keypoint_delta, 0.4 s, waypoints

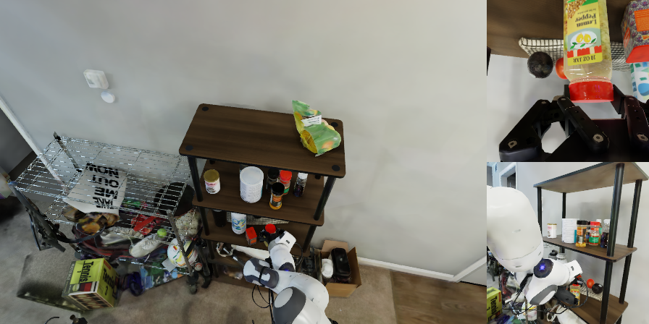R 135 1326 673, -10 56 82, -99 0 -12, 55. Camera 1469, 0 76 65, 100 0 0

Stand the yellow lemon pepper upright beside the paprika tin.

R498503503485501498507500499
